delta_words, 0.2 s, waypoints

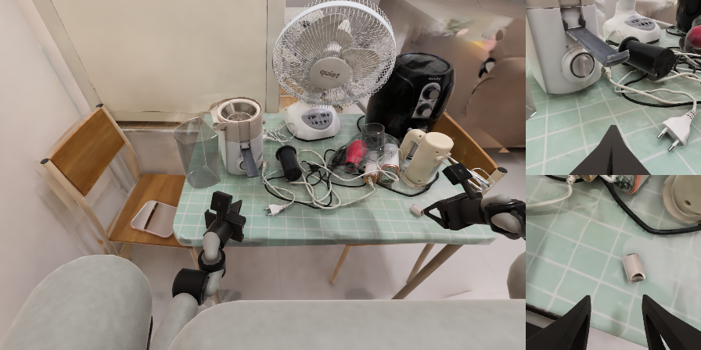R 447 548 404, -21 77 60, 94 0 34, 41. L -63 562 433, 39 13 91, 92 0 -39, 0. Base. Camera 632, 0 72 70, 100 0 0

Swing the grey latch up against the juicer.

R right 0 tipaway 0 close 1 L right 0 tipaway 0 B511500500
